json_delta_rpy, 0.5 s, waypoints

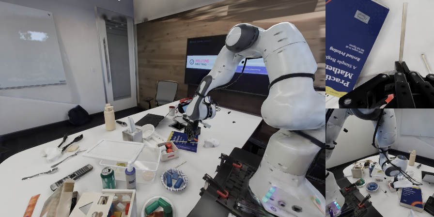R 464 -185 113, 8 9 -99, -74 68 0, 4. Camera 78 553 654, 62 -71 -34, -75 -67 3

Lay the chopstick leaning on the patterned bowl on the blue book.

{"arm": {"position": {"x": 80.1, "y": -125.5, "z": -19.1}, "rotation": {"roll": -3.5, "pitch": 5.1, "yaw": -19.6}, "grip": 0.00}}
